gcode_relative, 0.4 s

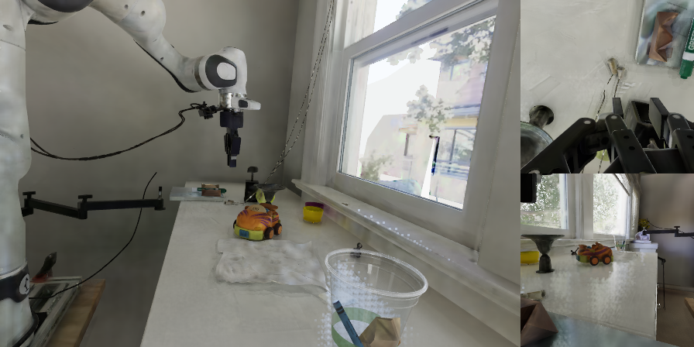R 490 319 136, 8 3 -100, -3 100 2, 31. Camera 306 -588 232, 30 95 -13, 95 -29 8

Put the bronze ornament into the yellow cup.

G91 G1 X40.4 Y-100.7 Z0.3 A1.1 B-5.6 C5.5 S31.2
